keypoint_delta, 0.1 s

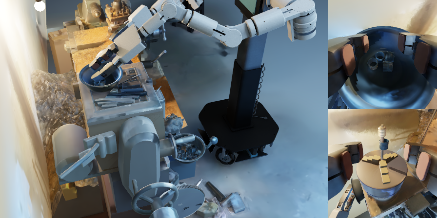R -270 1255 1923, -67 40 -62, 45 89 9, 101. L -321 1084 1442, -77 60 -20, -25 0 97, 76. Base. Head 0 35. Camera 2258, 0 67 74, 100 0 0

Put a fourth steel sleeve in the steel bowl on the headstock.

R500500500502504500498496499 L505488501498500503500500495 B500500500 E500501
